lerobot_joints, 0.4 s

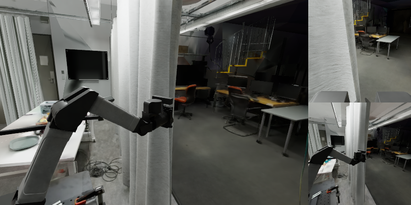R joints 7 116 81 34 -19 0, 593 133 254, 90 44 -2, 44 -90 -1, 7. Camera 134 -440 534, 51 83 -25, 86 -52 3
{"j1.pos": 7.5, "j2.pos": 116.4, "j3.pos": 81.3, "j4.pos": 33.8, "j5.pos": -18.6, "j6.pos": 0.0, "grip.pos": 10}

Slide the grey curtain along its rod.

{"j1.pos": 15.4, "j2.pos": 121.5, "j3.pos": 88.4, "j4.pos": 32.7, "j5.pos": -10.9, "j6.pos": 1.4, "grip.pos": 0}
